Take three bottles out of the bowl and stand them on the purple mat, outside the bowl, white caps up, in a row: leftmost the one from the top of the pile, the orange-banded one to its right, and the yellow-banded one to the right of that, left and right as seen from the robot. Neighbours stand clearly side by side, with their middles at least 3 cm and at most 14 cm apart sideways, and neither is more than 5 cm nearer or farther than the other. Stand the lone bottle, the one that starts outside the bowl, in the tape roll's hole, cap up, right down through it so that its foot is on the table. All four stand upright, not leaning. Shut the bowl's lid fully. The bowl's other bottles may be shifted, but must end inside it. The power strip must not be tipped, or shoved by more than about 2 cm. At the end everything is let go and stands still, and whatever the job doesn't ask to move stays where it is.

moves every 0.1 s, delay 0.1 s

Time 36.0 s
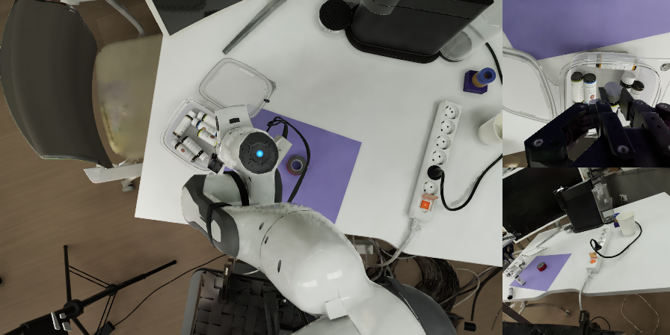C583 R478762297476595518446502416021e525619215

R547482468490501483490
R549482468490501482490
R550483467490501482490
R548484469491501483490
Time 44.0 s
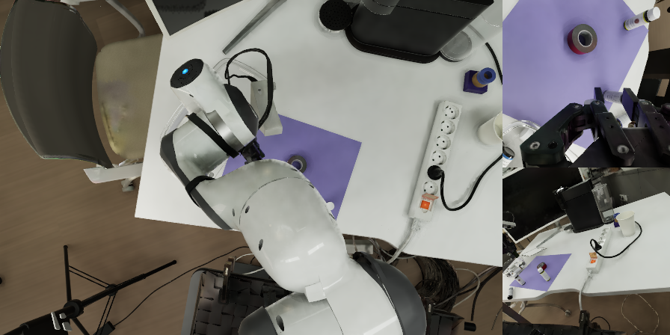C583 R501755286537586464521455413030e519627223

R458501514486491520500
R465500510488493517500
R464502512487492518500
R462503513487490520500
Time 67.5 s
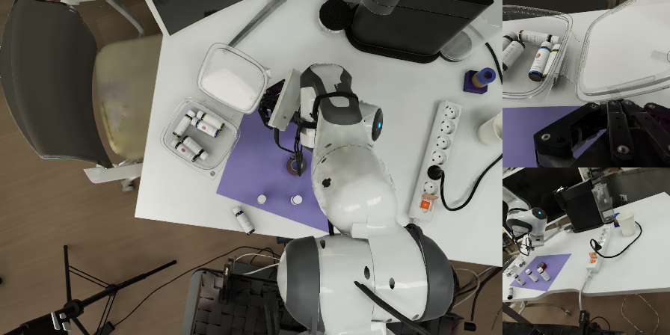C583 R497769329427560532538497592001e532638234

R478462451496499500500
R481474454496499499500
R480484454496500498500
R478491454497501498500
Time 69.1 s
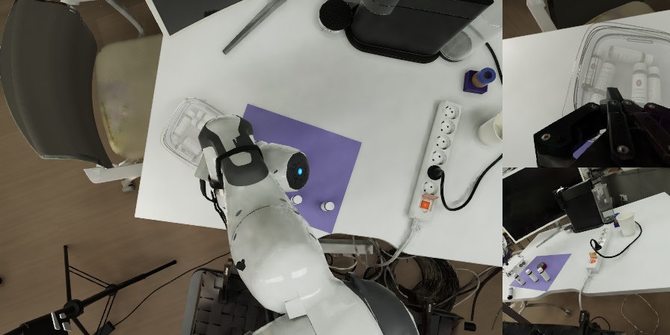C583 R467766295443579523536499593001e516622217

R494506488497501496500
R496507491498501498500
R497508493
R498509494
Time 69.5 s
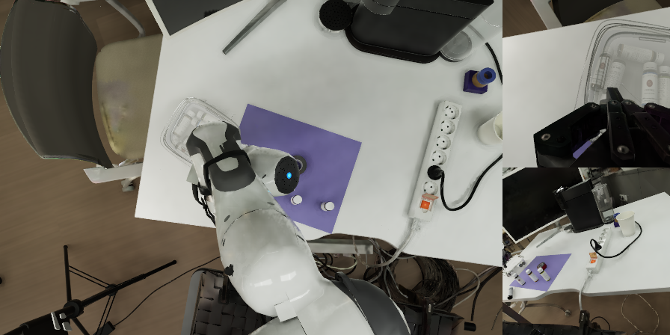C583 R465767292446581521536500593001e514622217

R498510495
R497509495
R498507497
R498504499
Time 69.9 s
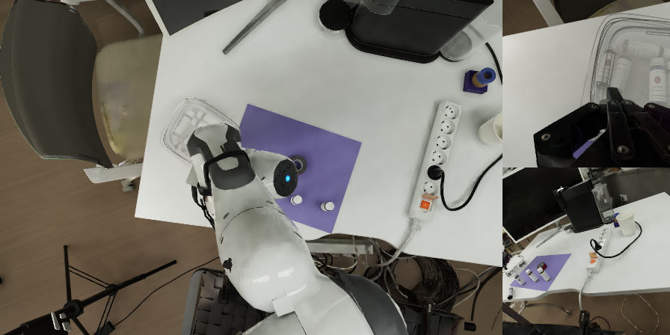C583 R464770290446581521537501593001e513623217

R498502501
R498502501
R499502501
R499502501
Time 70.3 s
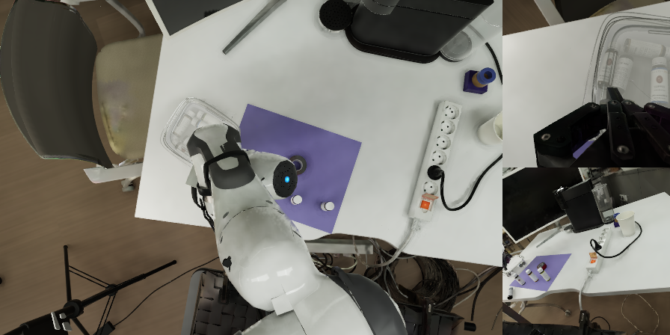C583 R464770290446582521537501593001e513623218

R499501501
hold
hold
hold
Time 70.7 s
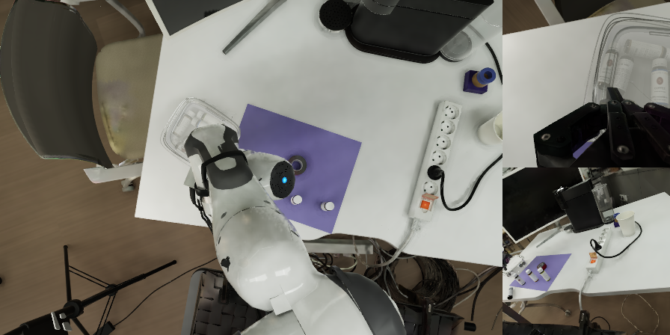C583 R464770290447582521537500593001e513623218

hold
hold
hold
hold
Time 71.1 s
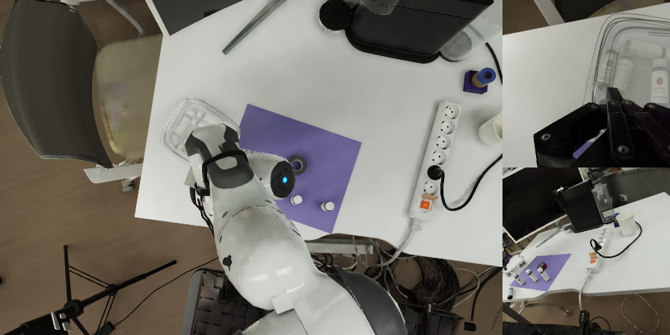C583 R464770290446582521537500593001e513623218

hold
hold
R501485499499498499540
R501468499499495499540
R501465497498487499540
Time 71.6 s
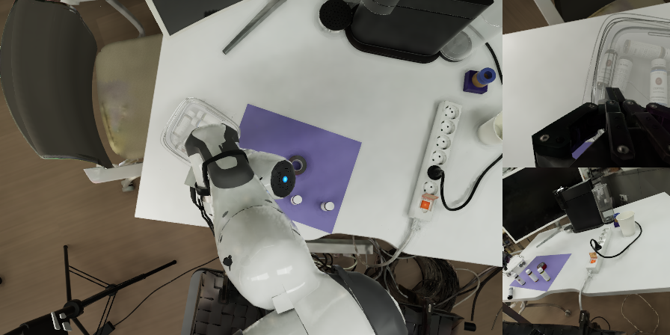C583 R464770291447582521536500593009e514623218

R500465493496481499531
R501470485495476499521
R504476479494475498512
R506480476493474498500
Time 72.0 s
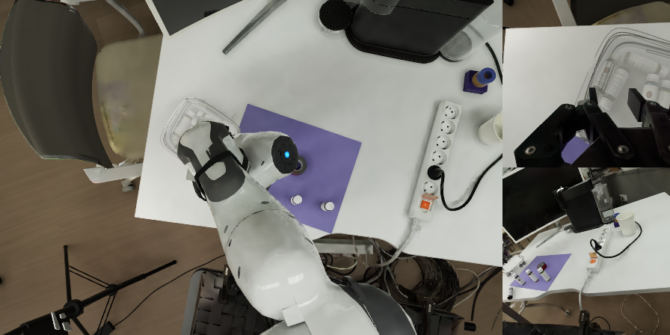C583 R464763292446583510516499599044e516621215

R506481475493474498500
R507482475493474498500
R507483475493473497500
R508485474493473496500
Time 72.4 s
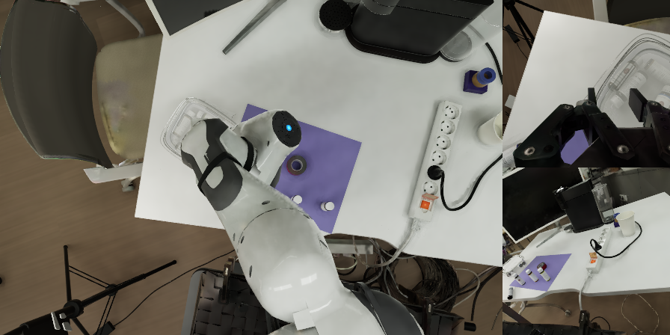C583 R465761287447584492489503599045e517620215

R509486474493473496500
R511488473493472496500
R513490473494471496500
R514493473494471496500
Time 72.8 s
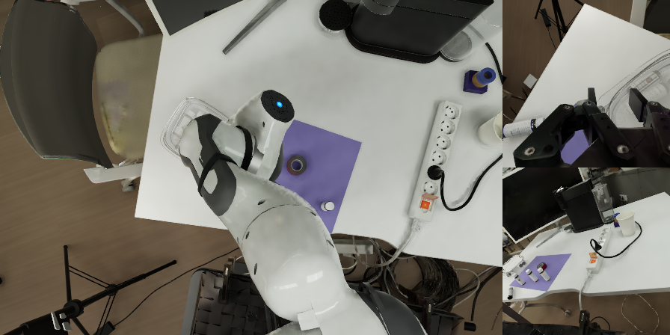C583 R467758281454585474462507592045e518620215

R515496472494471495500
R515498472494471495500
R516499472494471495500
R516499472494470495500
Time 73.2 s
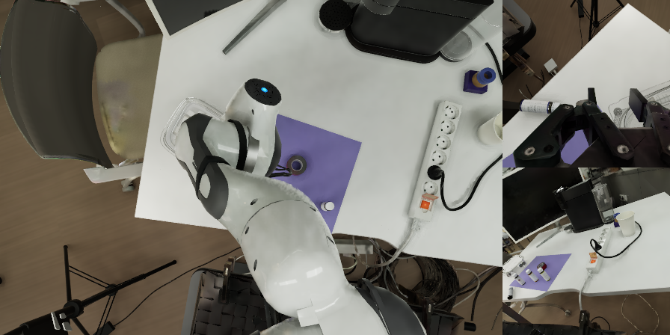C583 R470758274465585460438511578045e517621216

R516500473494470494500
R516500473494470494500
R516500474495470494500
R517501475495470494500
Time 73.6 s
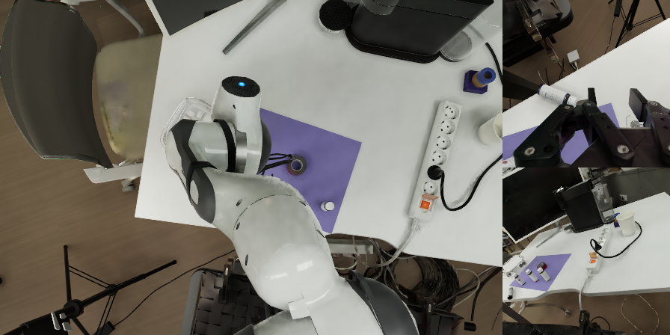C583 R473760267480584449419515556045e515623218

R518500476495470493500
R518501477495471493500
R518501478495471493500
R518501480495470493500
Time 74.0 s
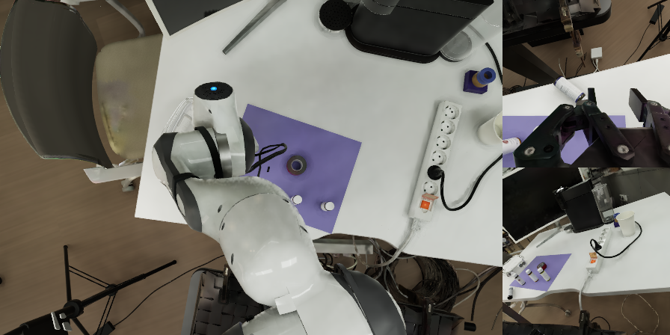C583 R476762261498582443406518530045e512624219

R519501481495470493500
R518502484496470493500
R518502486496470493500
R518502489496470492500
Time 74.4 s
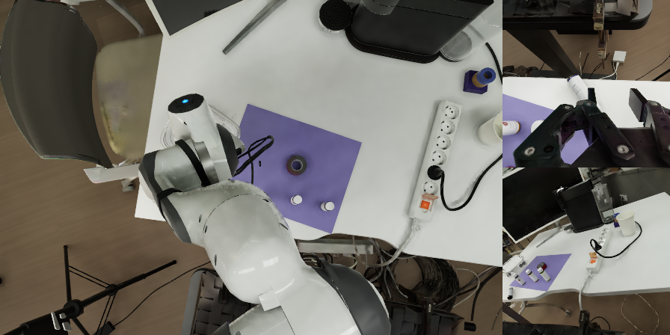C583 R479765255516580442402521501045e509626220

R518502491497470492500
R517502494497471492500
R517502496497471492500
R516502499498476493500
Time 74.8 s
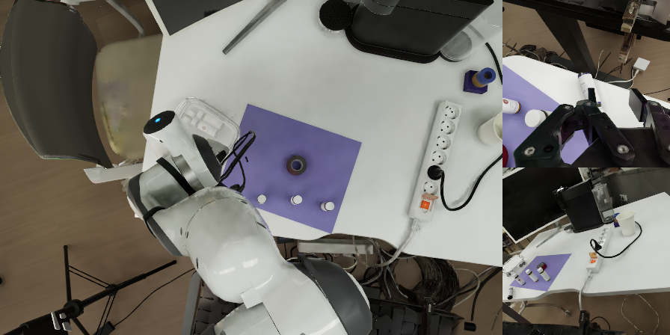C583 R481769252534578447407523473045e505629220

R514501502498482493500
R514500504499487494500
R513499506500490494500
R513499506501491494500
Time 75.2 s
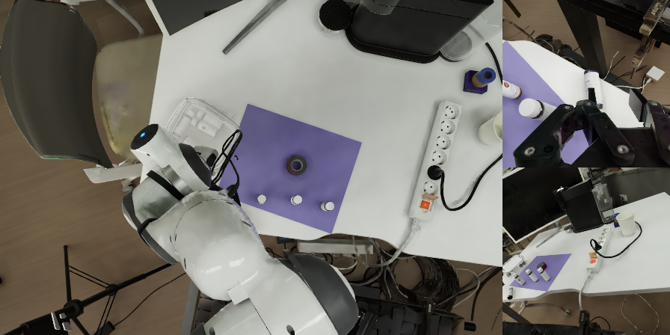C583 R483772251544576452413523457045e502631221

R511499506501491494500
R509497506501492495500
R508495505502494495500
R507493506502496495500
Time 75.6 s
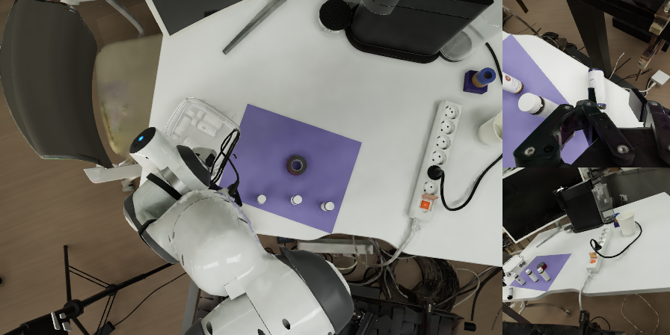C583 R484774251547575453416523452045e501632222

R508492506502497495500
R508491506503497495500
R508491505502497495500
R507492504502498496500
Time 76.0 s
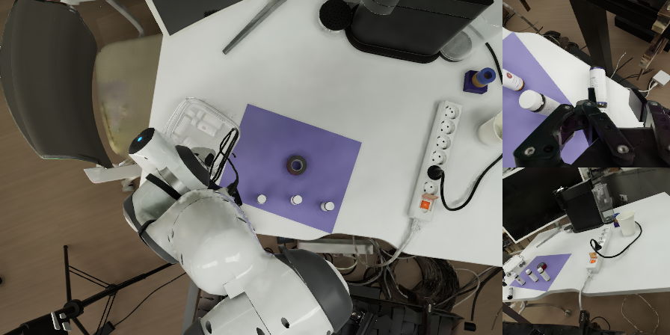C583 R484774252548575454417524450045e501632222

R505492502502499496500
R504493501502500497500
R503494500
R502496499
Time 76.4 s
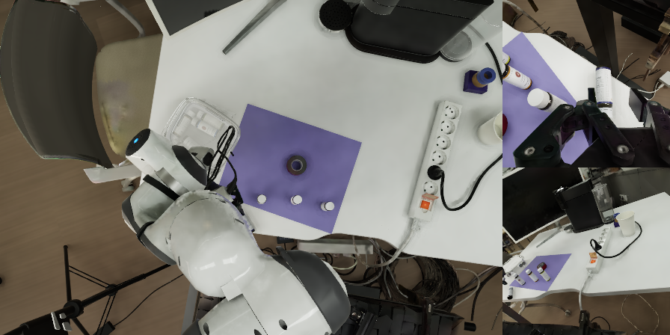C583 R485773253552574456418527449045e500632222

R502497499
R502499499
R502500498
R501501497
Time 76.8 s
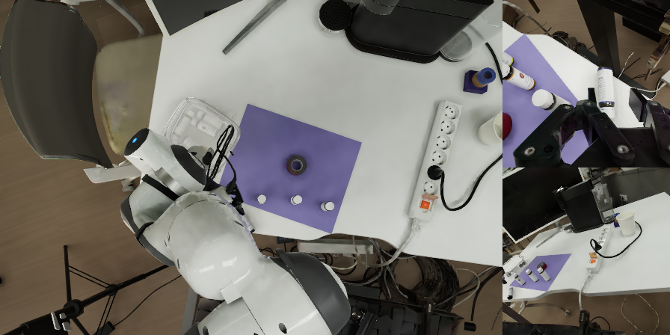C583 R486772253552574457418528450045e500632221

R501501497
hold
hold
hold
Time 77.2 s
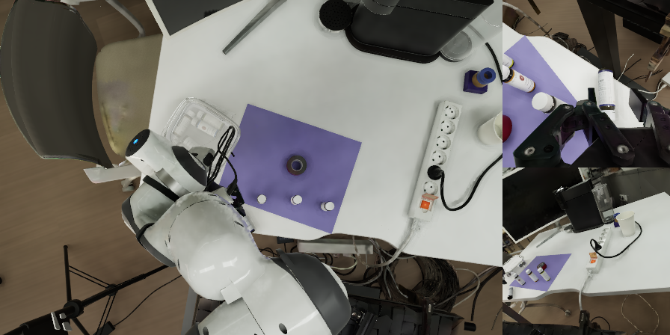C583 R486772252552573456418528449045e500632221

hold
R498501501
R498501501
R498501501
R500509502500500501491
R502516503500500501491
R504520503500500500494
R504518503
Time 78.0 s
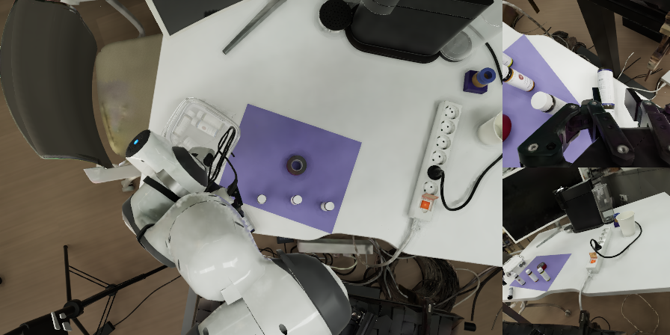C583 R486773252552574457418528450036e500632221

R504519504
R503518504
R503518505
R502516505
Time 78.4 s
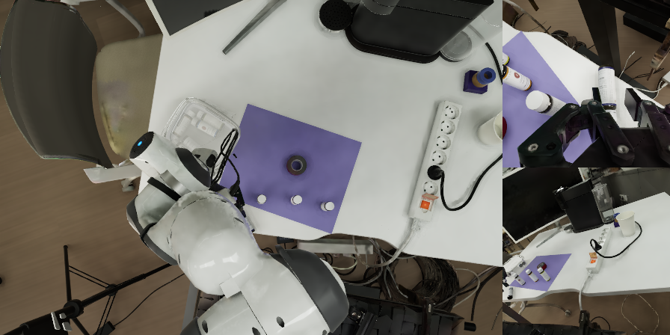C583 R487776252552574457418528449036e500633222

R502515505
R502516505
R502514505
R502513505
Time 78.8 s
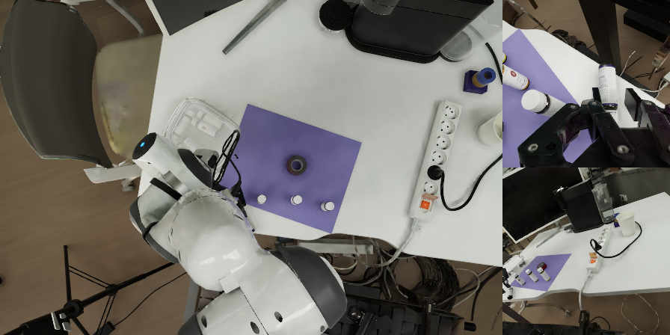C583 R488779252552574457418528449036e500634223

R502513505
R501511505
R501510505
R500509505
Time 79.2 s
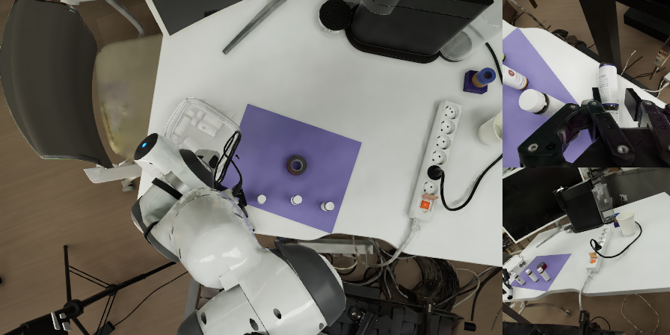C583 R488780252552574457418528449036e499635224

R500509505
R500508504
R500506504
R500503503
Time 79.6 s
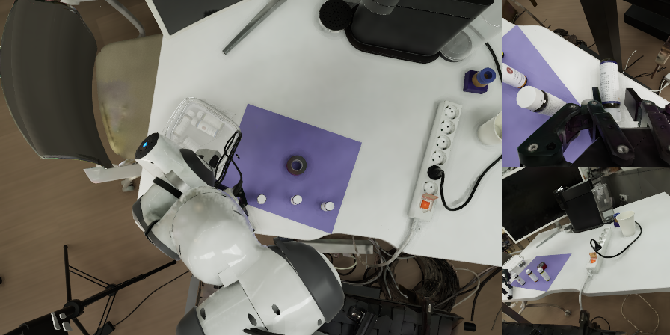C583 R489781253552574457418528449036e499636225

R499501502
hold
R500498499
R500498498
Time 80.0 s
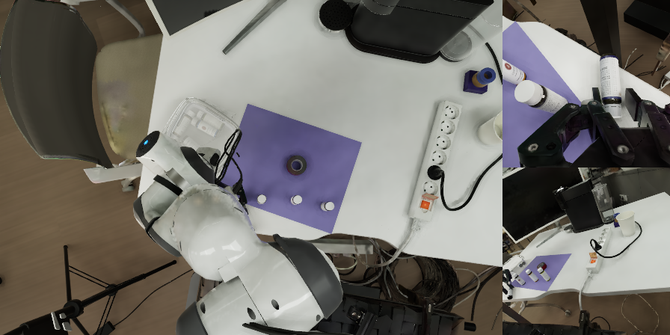C583 R489783254552574457418528450036e499637226

R500498498
R500498498
R500498498
R500498498
R500498498
R500498498
R500498498499500500465
R501498498499500500465
R501498498499500500469
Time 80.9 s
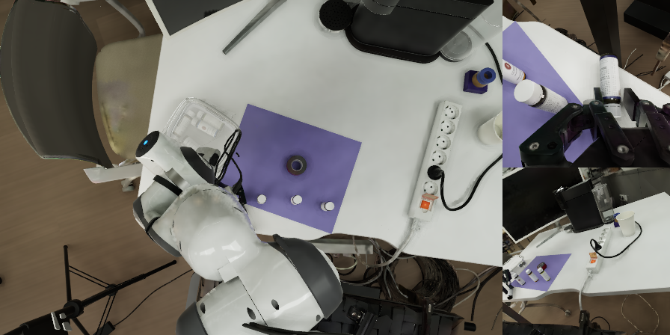C583 R488783254552574457418528450027e499637226

R501498498499500500478
R501498498499500500479
R501498499500500500479
hold
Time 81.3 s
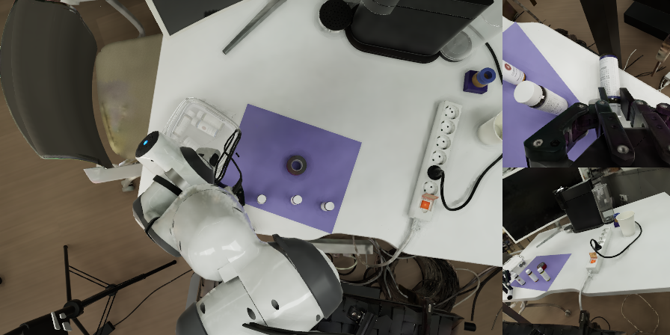C583 R488782253552573456418528449022e499637226

hold
hold
hold
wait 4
R500499500
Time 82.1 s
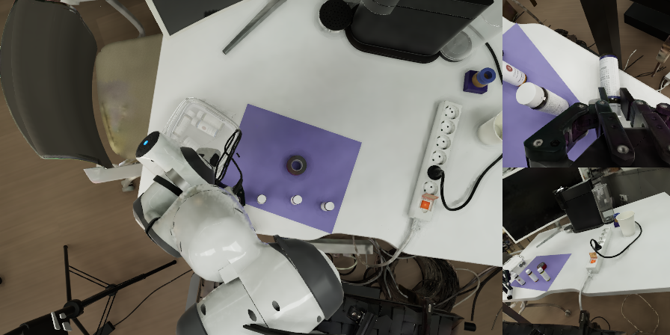C583 R489782253552573456418528450022e499637225

R499498500
R499485500
R499472500
R500473500
R500481499
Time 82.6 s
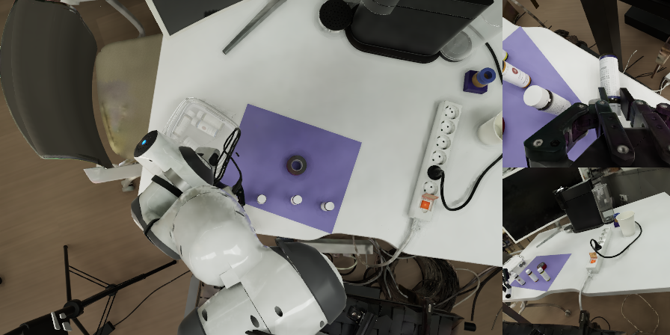C583 R489778254552573457419529450022e500635224

R500491498
R500498497
R500501497
R499501498
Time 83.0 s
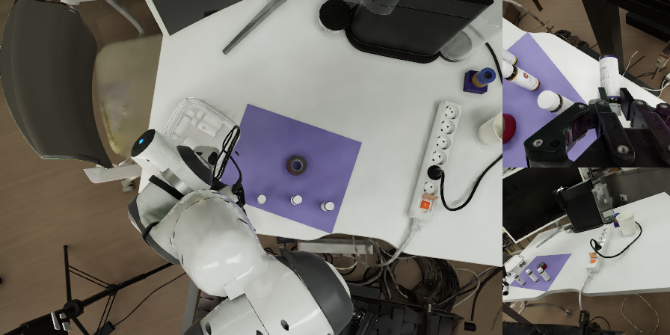C583 R489774254553574458419529450022e501632222

R498501499
R498501499
R498501499
R498501499
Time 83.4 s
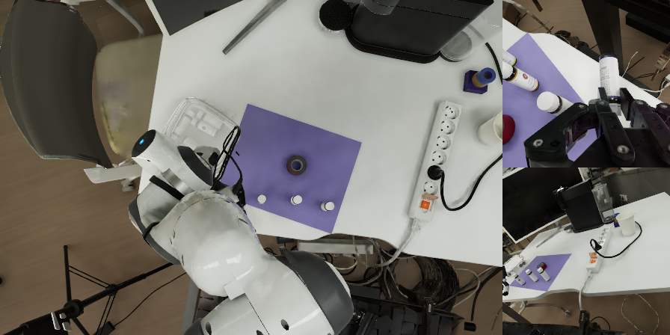C583 R489774253552574457419529449022e501632222

hold
hold
hold
hold
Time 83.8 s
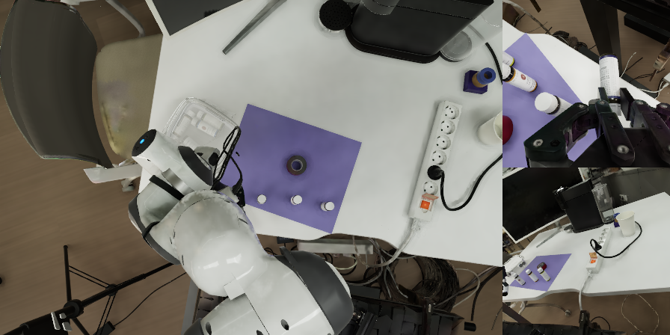C583 R489774253552574457418528450022e501632222

R500488502505506499490
R501475503510512497490
R505463506515518496490
R509455506518520495490
R514454507520521494490
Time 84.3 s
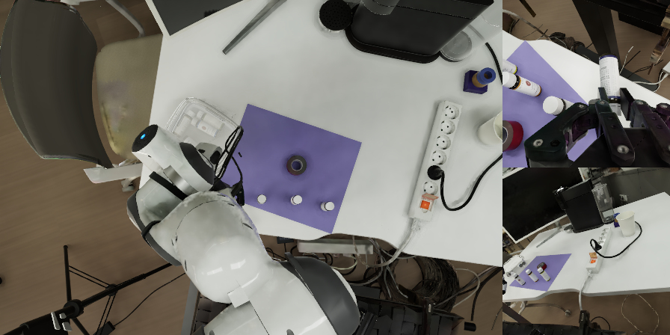C583 R488769255549576457414533461022e503629219

R517456506520522494490
R520460507520522494490
R521464508520522495490
R523468511521522495490
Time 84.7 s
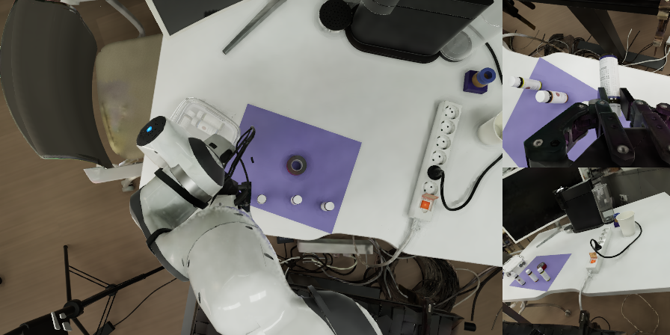C583 R492757258545580461411543486022e508620211

R523472513521522495490
R524476516522522496490
R525479518522521495490
R526482521522521495490
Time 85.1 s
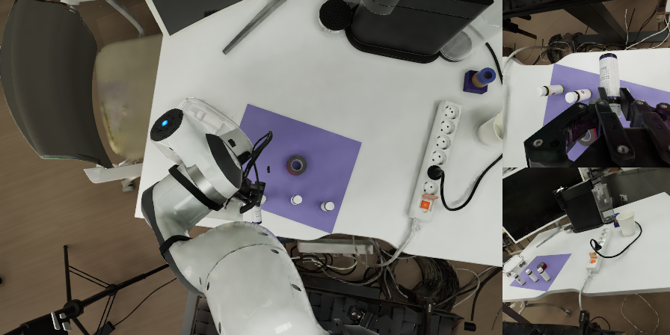C583 R498748263541584465413548513022e513614204

R528484523522520494490
R529488524523520494490
R530490524523520494490
R529493524523520494490
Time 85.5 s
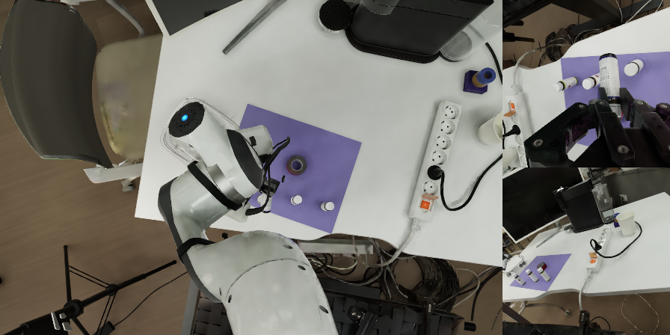C583 R506743269539588472422547540022e517611200

R529495524522520494490
R528499523522519494490
R527502523522519494490
R525506522522519494490
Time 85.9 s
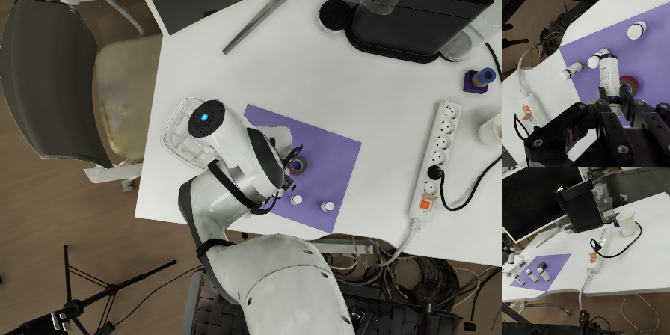C583 R514742276539590481436542564022e519610198

R524508521522520494490
R522512520522520494490
R520516520522519495490
R517522519521519495490
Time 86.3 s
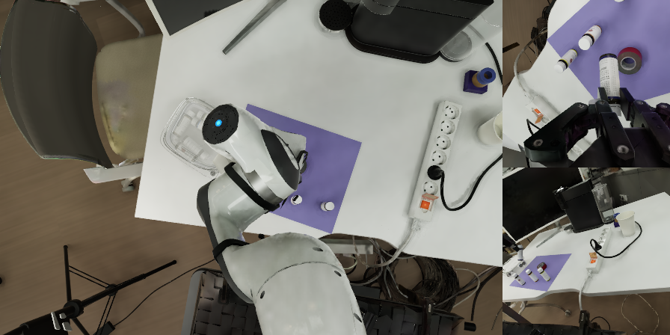C583 R521744281542590489454531583022e520610198

R515527518521519495490
R512532516520519495490
R509533514519517495490
R505528511515513496490
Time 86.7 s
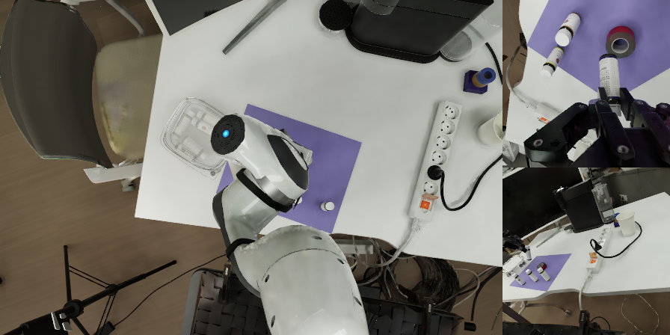C583 R527751285545589497474517595022e520612202

R501525509512509497490
R498521508510506498490
R497518508509504499490
R497516508508503499490
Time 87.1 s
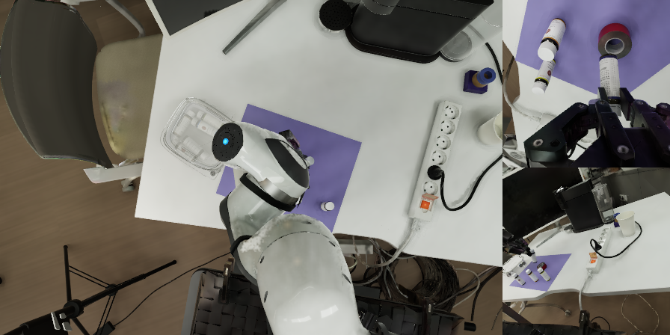C583 R528758286548588499486508599022e518615207

R498514508507502499490
R498513507506501499490
R498513508506501499490
R497513508506501499490
